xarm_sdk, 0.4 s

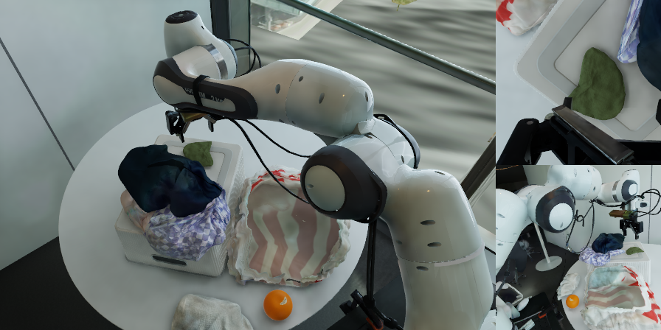R 754 88 259, 0 0 -100, 4 100 0, 84. Camera 60 336 969, 56 -33 -76, -51 -86 0
arm.set_servo_cartesian([753.8, 88.5, 259.0, 179.9, -0.1, 177.8])
arm.set_gripper_position(813)

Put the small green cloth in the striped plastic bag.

arm.set_servo_cartesian([751.7, 88.6, 235.7, 179.9, -0.2, 177.6])
arm.set_gripper_position(810)
